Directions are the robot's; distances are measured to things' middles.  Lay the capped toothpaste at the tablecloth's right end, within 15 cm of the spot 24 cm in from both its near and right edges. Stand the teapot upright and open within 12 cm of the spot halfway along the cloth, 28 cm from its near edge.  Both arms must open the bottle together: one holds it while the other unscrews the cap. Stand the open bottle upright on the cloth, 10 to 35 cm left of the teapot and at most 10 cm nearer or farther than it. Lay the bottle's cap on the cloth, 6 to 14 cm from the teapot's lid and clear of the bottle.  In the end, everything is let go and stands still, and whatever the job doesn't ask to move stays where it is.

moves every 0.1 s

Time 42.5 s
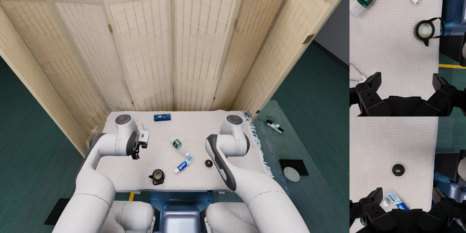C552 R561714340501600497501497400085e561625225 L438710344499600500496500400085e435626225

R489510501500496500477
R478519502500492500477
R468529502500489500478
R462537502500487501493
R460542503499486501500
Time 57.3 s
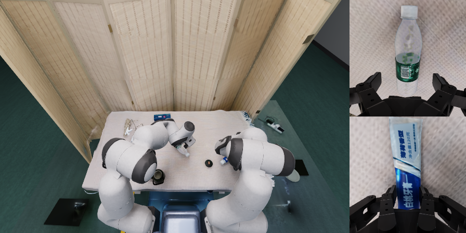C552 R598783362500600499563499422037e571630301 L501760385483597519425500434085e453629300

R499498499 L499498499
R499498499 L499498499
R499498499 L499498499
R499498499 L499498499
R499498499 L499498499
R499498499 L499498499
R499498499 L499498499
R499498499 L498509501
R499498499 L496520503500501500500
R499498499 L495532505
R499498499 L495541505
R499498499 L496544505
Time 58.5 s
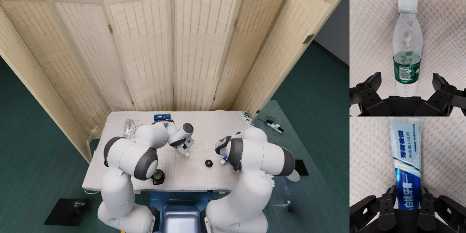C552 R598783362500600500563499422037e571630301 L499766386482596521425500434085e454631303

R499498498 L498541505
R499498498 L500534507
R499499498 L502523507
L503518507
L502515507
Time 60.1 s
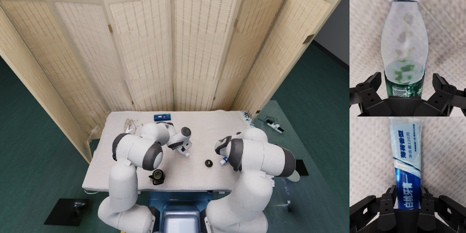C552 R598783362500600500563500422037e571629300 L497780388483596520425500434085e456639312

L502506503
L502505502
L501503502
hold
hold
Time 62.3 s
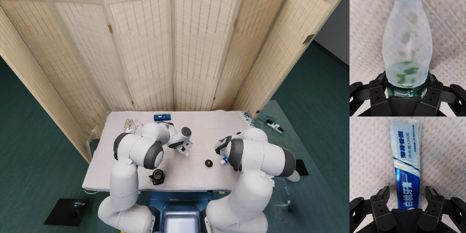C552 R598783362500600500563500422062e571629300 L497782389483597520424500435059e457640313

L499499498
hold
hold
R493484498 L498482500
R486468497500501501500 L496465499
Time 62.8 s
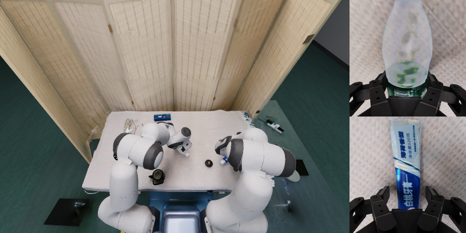C552 R598782362500600500563500422062e571629298 L497781389483596520424501435059e456639312

R474462493501502501500 L493461498496496497490
R465461489501503501500 L491463494491493494490
R458468483501504501500 L489471492488491491490
R455476479501504501500 L489480491487490489490
R455482478501504500500 L490485490487489488490
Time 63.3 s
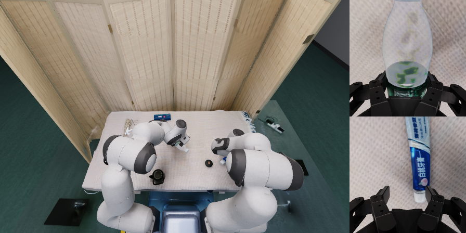C552 R585770362498600502558503419062e566622286 L493768389489599511432501427059e450633307

R455485479501504500500 L492487490487489487490
R455486480501504500500 L493487489487490486490
R455486482501504500500 L493486490488490486490
R456486482501504500500 L493485490489490485490
R456486482501504500500 L493485489489490485490
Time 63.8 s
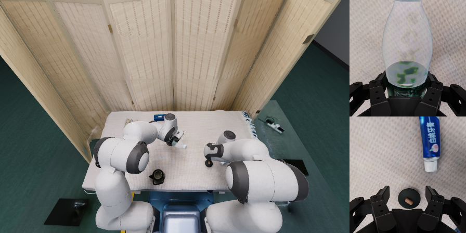C552 R568766357497600504553505415062e563620277 L488764387504600498445501417059e443631305

R456486482501504500500 L493485489490490484490
R457486481501504500500 L494485489490490484490
R457487481501504500500 L494485489491490483490
R457487481501504500500 L494484490491490483490
R457487482501504500500 L494484490492490483490
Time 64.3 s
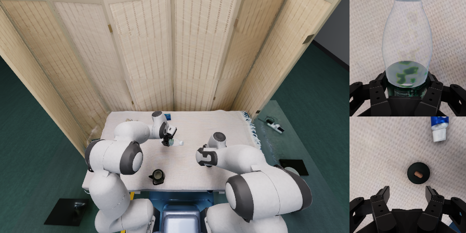C552 R551761353496600506548507413062e560618268 L481760385522597489459500409059e438629302

R457488482502505500500 L494484491493490482490
R457489482502505500500 L495485491494490482490
R457490482502505501500 L495485491495490481490
R457491482501505501500 L495485491496490481490
R457492482501505501500 L495485492496490481490
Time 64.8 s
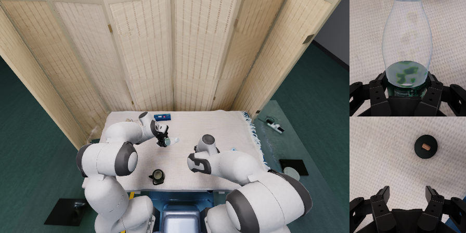C552 R534757349496600508543509410062e558618262 L475757382542590487474499404059e434627299

R457493482501506500500 L495485493497490481490
R457494482501506500500 L495485494498490481490
R457496483501506500500 L495485495499490480490
R457496484501505501500 L495486495499490480490
R456497486502505501500 L495486496500490480490
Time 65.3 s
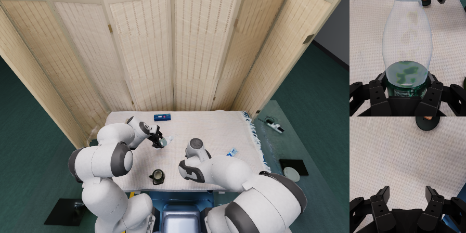C552 R517756344496599510538511408062e556618259 L469755379560580491488498401059e429626296

R455498488502505501500 L494487497501489480490
R454499490502506501500 L493487498502489480490
R453501491502505501500 L492487499503489480490
R452503491502505501500 L491488499504488480490
R452506492502504501500 L491488501504488480490
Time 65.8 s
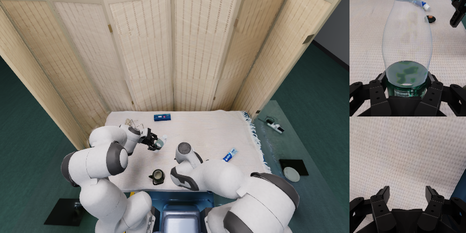C552 R501754339496599513531514406062e553618258 L463754376575566500503497400059e425626295

R451508492501504501500 L490490501505488480490
R450510492501504501500 L490490503506488480490
R449510493501504501500 L490492504507488480490
R448511493500504501500 L489494506507487480490
R448510494500505502500 L489496507508487480490
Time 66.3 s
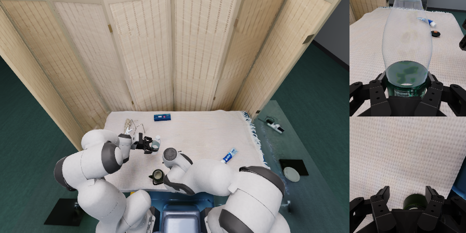C552 R484754335497598517525517405062e549619263 L456753373585550513517497402059e420626294

R449510494500505502500 L488498508509487480490
R453510494499504502500 L489500510509487481490
R458510494499504501500 L490501512509488482490
R464509495498503500500 L492500513509489484490
R475508497 L496498515508492488490
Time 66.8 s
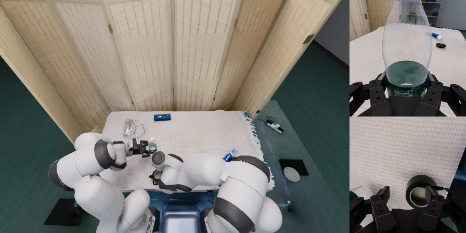C552 R469755333496598519519519404062e545620271 L452755371590535526529496404059e413629296

R478508497498501500500 L497500516507494491490
R480507497499501500500 L498500516507495493490
R481507496 L498500517507496494490
R482507495499501499500 L498500518507496495490
R483507495 L497500518507496495490
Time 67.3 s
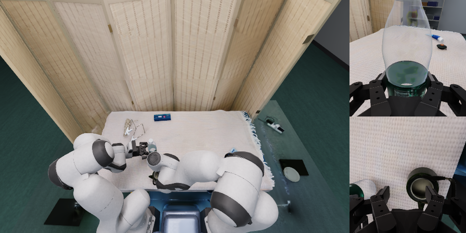C552 R464755332496598519518520404062e544621275 L451757370591532528530496405059e410631298

R484507496 L497501519507495495490
R484506496499501499500 L496501519506495495490
R485507497 L496501519506495495490
R488506498 L496500520506496495490
R491507499 L497499521507496495490
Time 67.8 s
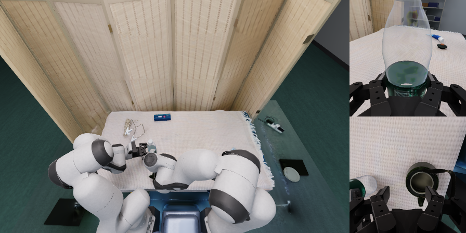C552 R461755331496598519517520403062e543622277 L450759369591531528531496405059e408632299

R493506499 L498497521507496496490
R495506499 L498496521507496496490
R495506499 L498496520506496496490
R495506499 L498496520506496496490
R495506499 L499497517505497496490
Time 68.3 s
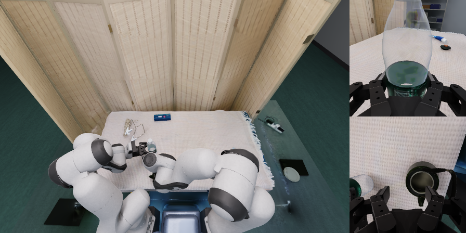C552 R460756331497598519517519403062e542622278 L450758372590529532533498406059e407633300

R496504499 L499498511504498497490
R497502500 L500499506502499498490
L501499502
hold
L502498499
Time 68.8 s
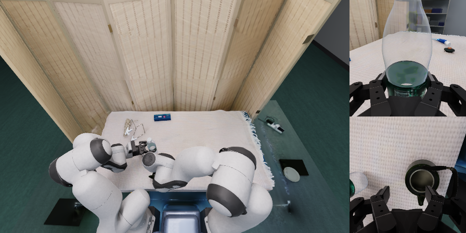C552 R459757331497598518517518403062e541623280 L450758375591525534535500406059e405635301

R502499500 L501498499
R502499500 L501498499
R502499500
R502499500
R502499500
R502499500
R502499500
R501512502501500500474 L499502499
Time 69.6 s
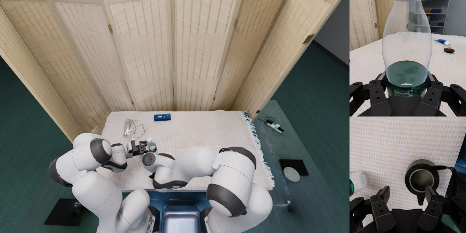C552 R459757331497598518517519403062e541623281 L450758375591525533535500406059e405635301

R500525503501500500474 L500505498
R499535504500501501475 L500507498
R497541503497500502490 L500509498
R493539503496500502500 L500510498
R491529502496500502500 L500510498
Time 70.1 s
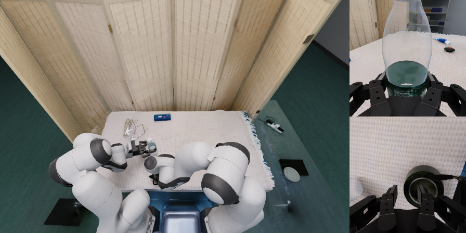C552 R461767332499598520517520404036e539626288 L450758375591526534535500406059e405635301

R489523503497500503500 L501511498
R488518503498499503500 L501511498
R490516504 L501512498
R491516503 L501512498
R491516503 L501512498
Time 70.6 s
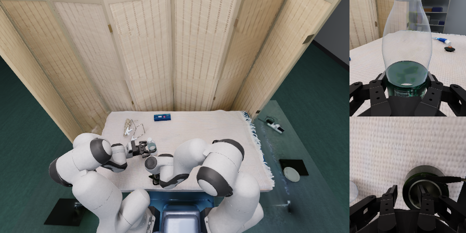C552 R460772333499598520517520403036e537629293 L450759375590526534535500406059e405635301

R491516502 L501512498
R491516502 L501512499
R491514502 L501512499
R492511502 L501511499
R492509502 L501510499
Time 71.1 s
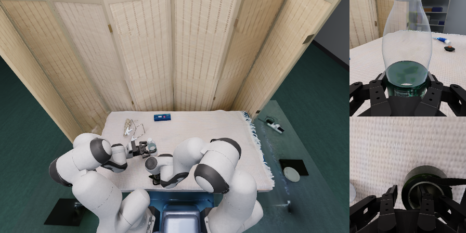C552 R460775334499598519517519403036e535631295 L450760374590526534535500406059e405636302

R492507502 L501510500
R492506501 L500510500
R493505501 L500509500
R493505501 L500507501
R494505501 L499504502
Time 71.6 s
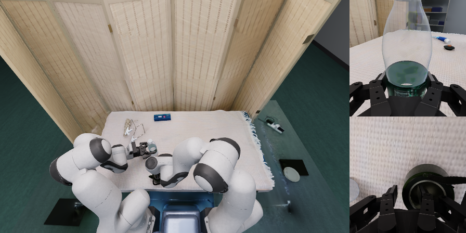C552 R459775334497598519517519403036e534632296 L450762374591526534535500406059e404637303

R496504500 L499501503
R497503500 L499499502
hold
hold
L501499499
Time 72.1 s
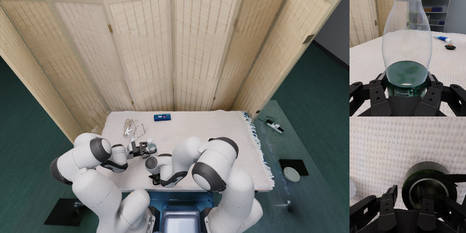C552 R458777334496598518517518403036e534633297 L450763375591526534535500406059e403638304

R501498500 L501498498
R501498500 L500498499
R501498500 L500498499
R501498500 L500498499
R501498500 L500498499
R501498500 L500498499
R501498500 L500498499
R501498500501500500464 L500498499
R501498500501500500464 L500498499
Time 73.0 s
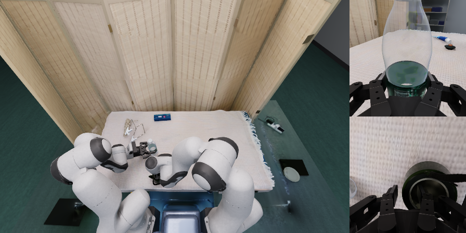C552 R458777334496598518517518403028e534633297 L450763375591526533535500406059e403638304

R501498500501500500464 L500498499
R501498500500501500480 L500498499
R502498500500501500484 L500499498
R502498500500501500484 L500499498
R502498500500501500484 L501499498
R502498500 L501500498
R502498500 L501500498
R501499500
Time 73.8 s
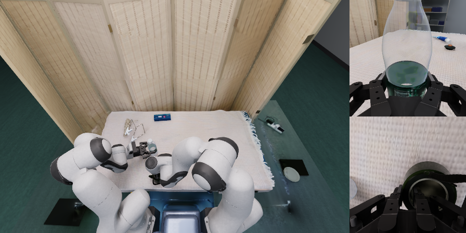C552 R458777334496598518517519403016e534632297 L450762374591526533535500406059e404638303

hold
R505483505
R509468511
R515465522
R522468531
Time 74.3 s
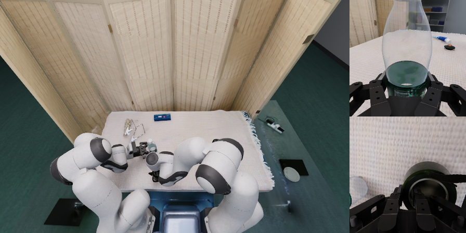C552 R459770339495598518515519403016e537630294 L450762374591526533535500406059e404637303

R526479535
R527490535
R525498534499498498490
R523502534498498498490
R521503535
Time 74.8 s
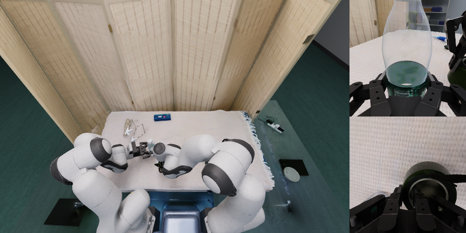C552 R470765352497598520515521403016e543627293 L450762374591526533535500406059e404637303

R519503538
R517503541
R515504542
R514507543498498500490
R513511543497498501490
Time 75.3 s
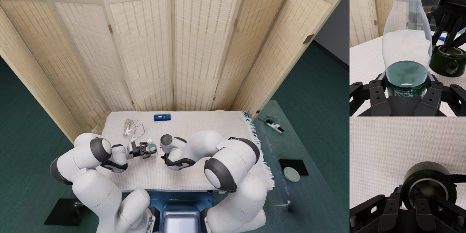C552 R480763367498598522515522404016e546628295 L450762374591526533535500406059e404637303

R513516543497498501490
R511519541496498501490
R505518532496498501490
R501521526497498501490
R499523521497498501490
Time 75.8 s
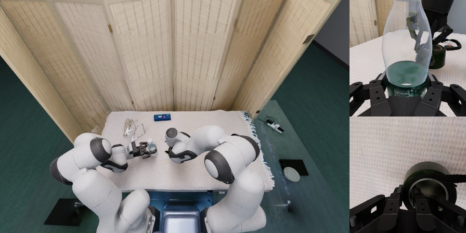C552 R487766378498598521515521403016e548631301 L450762374591526533535500406059e404637303

R498523519497498501490
R498522518498497501490
R497519517499497501490
R495519514499497501490
R494519512499496501490
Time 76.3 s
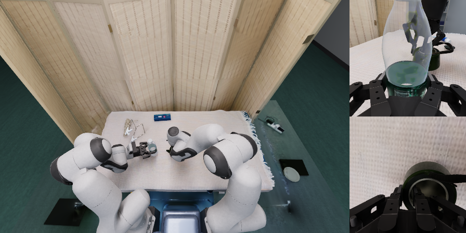C552 R489770381498598519514519403016e548633305 L450762374591526533535500406059e404637303

R493519510499496501490
R492520509500496501490
R492520509500496501490
R492517508
R492514508
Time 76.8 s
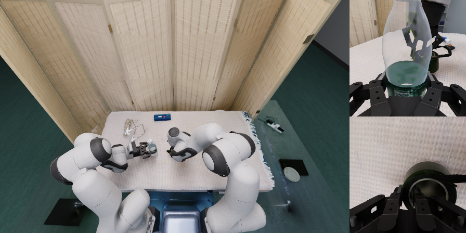C552 R489773381497598519515519403016e548635308 L450762374591526533535500406059e404637303

R492512508
R493510508
R493510508
R494510507
R495508505
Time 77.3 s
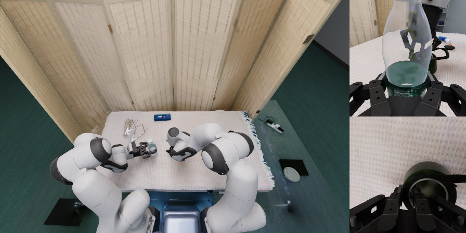C552 R488775383496598519517519403016e548637310 L450762374591526533535500406059e404637303

R497505503
hold
R500498500
R502497499
R502497498
R502497498
R502497498
R502497498
R502497498
R502497498
R502497498
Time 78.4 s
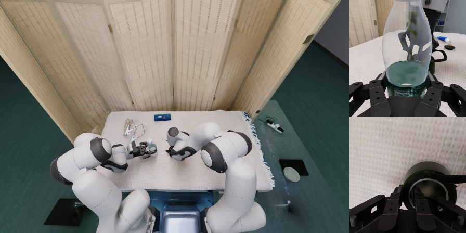C552 R487777384496598519517519403016e547638311 L450762374591526533535500406059e404637303

R502498498500500499520
R502498498500500499520
R502499498500500499520
R502500497500500499512
R503502496
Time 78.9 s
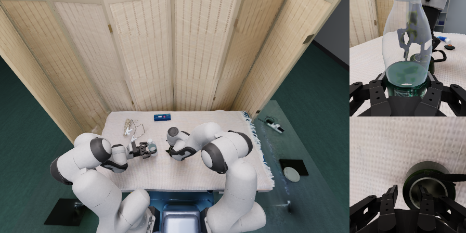C552 R487775384496598520517520404036e547638311 L450762374591526533535500406059e404637303

R503504497
R502504498
R501502500
hold
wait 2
R498477497
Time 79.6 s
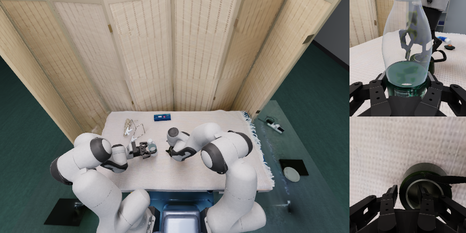C552 R488776383497598519517519403036e547637309 L450762374591526533535500406059e404637303

R496453493499501500500
R489432489497501500500
R484419486495500500500
R479418484494500499500
R474422485494499499500
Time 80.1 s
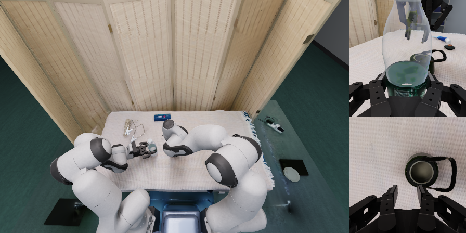C552 R482752380499599515516515402036e549628297 L450762374591526533535500406059e404637303

R467427488493499500500
R461432491492499501500
R460442494492499502500
R459450495492499502500
R459459495492499502500
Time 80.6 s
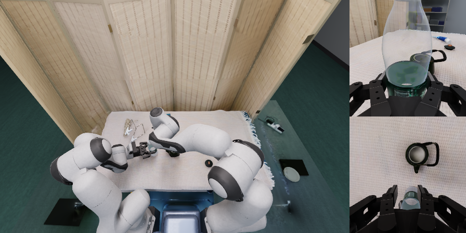C552 R470726376502599510517510402036e547624288 L450762374591526533535500406059e404637303

R459465494492500503500
R456471493491500503500
R453475494491501504500
R457487496491501504500
R464497498492501504500
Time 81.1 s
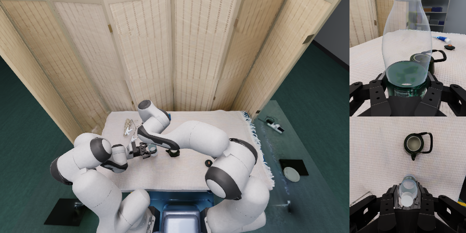C552 R459714373503600506518505402036e544626290 L450762374591526533535500406059e404637303

R472505500493501504500
R477508501494501503500
R480507501495501503500
R480505501496501503500
R482503501497501502500
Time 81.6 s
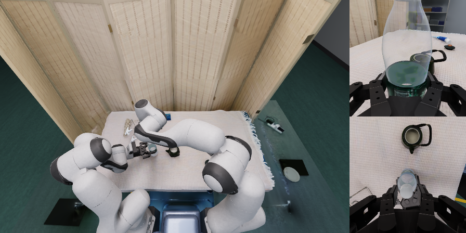C552 R454715373502600502518502402036e542628294 L450762374591526533535500406059e404637303

R485502502497501502500
R488502503497501502500
R490502504498501502500
R491502504498501502500
R492503504
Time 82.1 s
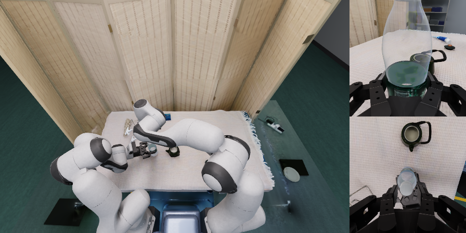C552 R452715372501600502517502401036e542629295 L450762374591526533535500406059e404637303

R492503503
R494502502
R497501501
hold
R501498500
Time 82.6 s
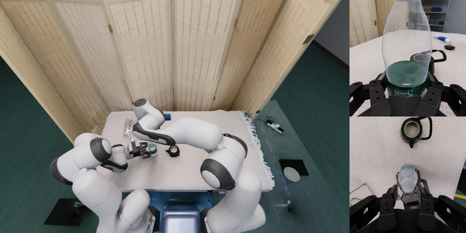C552 R450716373499600500517500401036e541630298 L450762374591526533535500406059e404637303

R502498500
R502499499
R502499499
R502500499
R502500499
R502500499
R502500499
R502500499
R498510498500500499520
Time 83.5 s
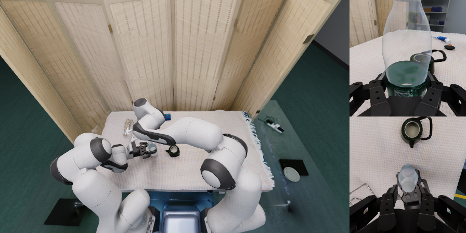C552 R450716373499600500517500401036e541630298 L450762374591526533535500406059e404637303

R494520497500500499520
R491528497500500500520
R488532497500500501507
R487531499
R490523501
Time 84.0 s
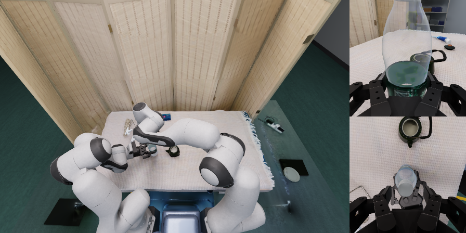C552 R449724372501600499517499401056e540632300 L450762374591526533535500406059e404637303

R492519502
R493516504
R494515504
R494516503
R494516503
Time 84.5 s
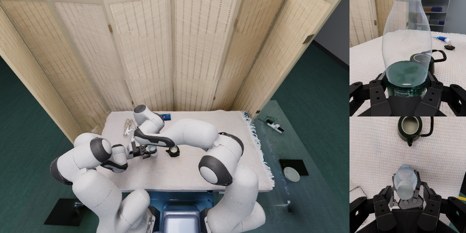C552 R449728372501600499517499401056e540633301 L450762374591526533535500406059e404637303

R494517503
R494516503
R494513503
R494510504
R494507504
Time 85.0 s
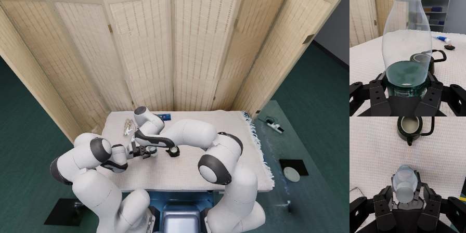C552 R448730371501600499517499401056e540633302 L450762374591526533535500406059e404637303

R494506504
R494506504
R494506504
R495506503
R497505501
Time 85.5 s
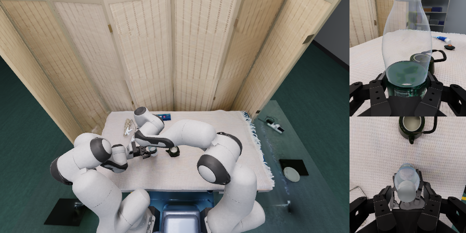C552 R447732372500600500517500401056e539634302 L450762374591526533535500406059e404637303

R498503501
R500500501
hold
hold
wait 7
R500498500500500500460
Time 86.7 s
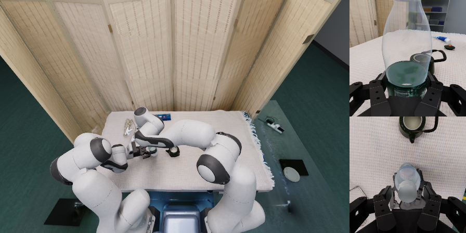C552 R447732373499600500517500401056e539634303 L450762374591526533535500406059e404637303

R501499500500500500460
R501499499500500499460
R501499499500500499460
R501499499500500499470
R501499499500500499470
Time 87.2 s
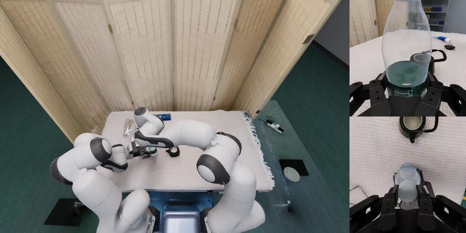C552 R447732373500600500517500401030e539634303 L450762374591526533535500406059e404637303

R501499499500500499470
hold
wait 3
R501499499499479500490
R500499499499457500490
R500499500499440500490
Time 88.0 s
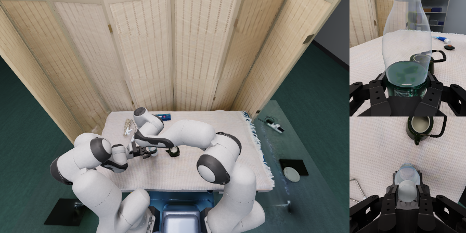C552 R447732372501600501540500408030e539634303 L450762374591526533534500406059e404637303

R500499500499433500490
R499500500498431501490 L498502500
R499501501498431501490 L498502500
R499501501498430501490 L498502500
R499501501498430501490 L498502500
